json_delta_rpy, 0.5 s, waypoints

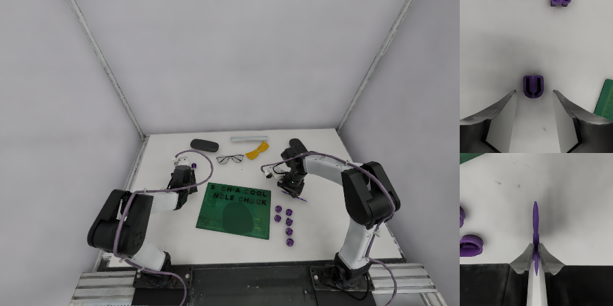R 315 -203 27, 8 10 -99, 89 -46 2, 6. L 360 272 35, 76 14 -64, 19 -98 1, 45. Camera -115 52 825, 64 3 -76, 1 -100 -3

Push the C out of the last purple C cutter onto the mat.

{"right": {"position": {"x": -7.7, "y": -1.4, "z": -6.3}, "rotation": {"roll": -0.7, "pitch": 1.8, "yaw": -1.0}, "grip": 0.00}, "left": {"rotation": {"roll": 0.0, "pitch": -0.1, "yaw": 0.1}, "grip": 0.51}}
